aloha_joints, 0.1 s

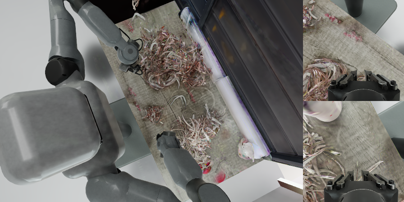R joints 48 57 -128 125 -76 24 -22, 270 -157 30, 5 9 -99, -88 47 0, 21. L joints 129 19 -71 -135 13 12 65, 251 259 134, 0 0 -100, -64 77 0, 20. Camera 211 -112 1220, 6 15 -99, 92 -39 0
[2.247, 0.329, -1.235, -2.350, 0.229, 0.218, 1.141, 0.23, 0.837, 0.993, -2.236, 2.185, -1.322, 0.413, -0.386, 0.23]

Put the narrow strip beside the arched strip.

[2.247, 0.329, -1.235, -2.350, 0.229, 0.218, 1.141, 0.23, 0.816, 1.000, -2.235, 2.176, -1.325, 0.404, -0.395, 0.23]
